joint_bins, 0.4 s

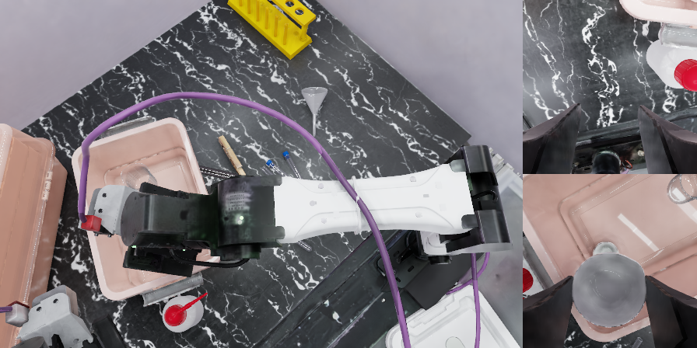R joints 51 107 98 -41 5 8, 307 63 187, 46 44 -77, 67 -74 -2, 66. L joints -17 65 64 -63 -2 -3, 223 238 188, 44 -10 -89, -25 -97 -1, 57. Camera 152 6 776, 23 -20 -95, -66 -76 1

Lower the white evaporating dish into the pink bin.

123 150 130 147 127 125 152 133 110 89 159 129 131 160
